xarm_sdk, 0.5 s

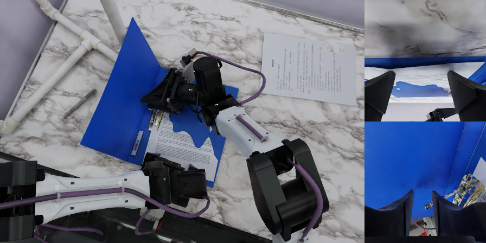R 320 141 70, -2 93 -38, -2 -38 -93, 34. L 176 29 14, 16 -1 -99, 2 100 -1, 89. Camera 129 -11 748, 23 7 -97, 29 -96 0
right.set_servo_cartesian([320.2, 141.0, 70.2, -112.1, 1.2, 0.5])
right.set_gripper_position(319)
left.set_servo_cartesian([175.6, 28.7, 13.6, -179.6, 9.4, 179.1])
left.set_gripper_position(834)

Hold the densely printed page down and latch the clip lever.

right.set_servo_cartesian([306.7, 140.1, 63.7, -113.4, 0.9, 0.1])
right.set_gripper_position(323)
left.set_servo_cartesian([161.1, 36.2, -11.5, -180.6, 4.6, 178.6])
